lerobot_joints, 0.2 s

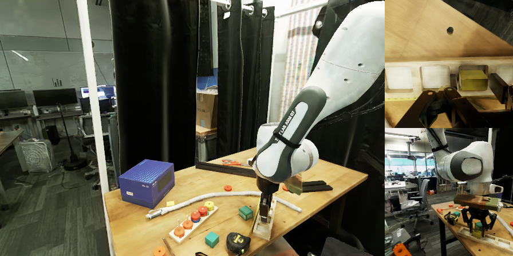R joints -9 1 -6 -157 1 159 -34, 381 -104 28, 0 0 -100, -29 96 0, 44. Camera 137 472 527, 70 -66 -27, -70 -72 -5
{"j1.pos": -9.5, "j2.pos": 1.3, "j3.pos": -5.8, "j4.pos": -157.4, "j5.pos": 0.8, "j6.pos": 158.9, "j7.pos": -33.8, "grip.pos": 53}

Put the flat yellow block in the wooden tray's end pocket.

{"j1.pos": -9.4, "j2.pos": -5.1, "j3.pos": -5.8, "j4.pos": -157.6, "j5.pos": -0.8, "j6.pos": 152.8, "j7.pos": -31.3, "grip.pos": 53}
